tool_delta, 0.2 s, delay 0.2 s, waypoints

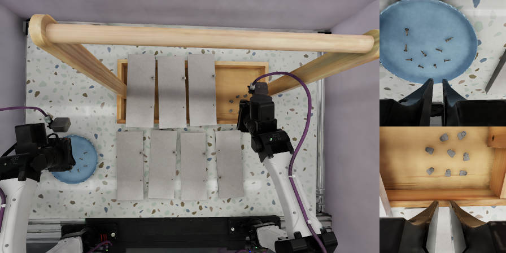R 232 817 36, -1 90 44, 100 2 -3, 15. L -356 814 -111, 2 100 5, 100 -2 3, 15. Camera 900, 5 100 1, 100 -5 0

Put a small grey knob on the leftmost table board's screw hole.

R517507502499506500499 L496490504503493500499
